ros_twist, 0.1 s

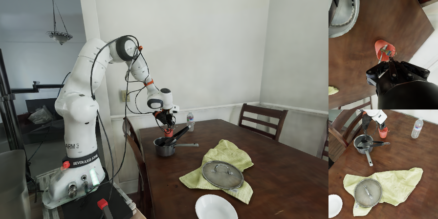R 641 100 113, 34 28 -90, 10 94 33, 2. Camera -112 -629 483, 68 70 -21, 71 -70 -4

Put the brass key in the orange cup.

twist: {linear: {x: 0.002, y: 0.000, z: -0.005}, angular: {x: 0.00, y: 0.00, z: 0.00}}
gripper: {position: 0.000}
